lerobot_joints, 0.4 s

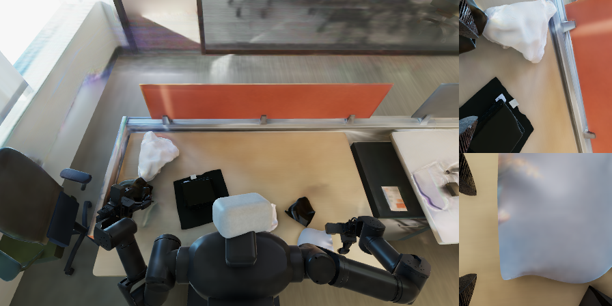R joints 59 -72 -23 -98 10 2 50, 197 -541 16, 0 6 -100, 100 -8 0, 92. L joints 11 16 45 -132 -17 55 -81, 383 440 258, 76 -32 -57, -40 -92 -1, 92. Camera -134 37 1366, 55 -1 -83, -1 -100 1
{"right_j1.pos": 59.4, "right_j2.pos": -72.3, "right_j3.pos": -22.7, "right_j4.pos": -98.1, "right_j5.pos": 9.9, "right_j6.pos": 1.9, "right_j7.pos": 49.8, "right_grip.pos": 100, "left_j1.pos": 11.3, "left_j2.pos": 16.0, "left_j3.pos": 45.2, "left_j4.pos": -132.5, "left_j5.pos": -17.2, "left_j6.pos": 54.7, "left_j7.pos": -81.1, "left_grip.pos": 100}

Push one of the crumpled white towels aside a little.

{"right_j1.pos": 63.2, "right_j2.pos": -68.5, "right_j3.pos": -26.0, "right_j4.pos": -102.8, "right_j5.pos": 12.8, "right_j6.pos": 2.7, "right_j7.pos": 50.7, "right_grip.pos": 100, "left_j1.pos": 11.3, "left_j2.pos": 16.0, "left_j3.pos": 45.2, "left_j4.pos": -132.5, "left_j5.pos": -17.2, "left_j6.pos": 54.7, "left_j7.pos": -81.1, "left_grip.pos": 100}
